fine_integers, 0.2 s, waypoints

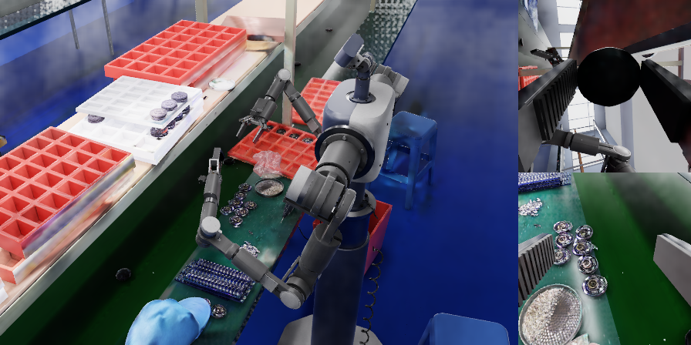R 481 -214 200, 18 83 -53, 96 -25 -7, 74. L 459 74 300, 29 -91 31, -7 30 95, 50. Camera -258 1455 1289, 31 -76 -56, -93 -38 0
48138,-21418,20045,-18488,-13699,-9546,7435,45931,7399,30003,12431,2040,2475,5050

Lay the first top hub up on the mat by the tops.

46599,-11710,21573,-15256,-13930,-11548,7436,46036,7491,29719,12502,2028,2464,3554
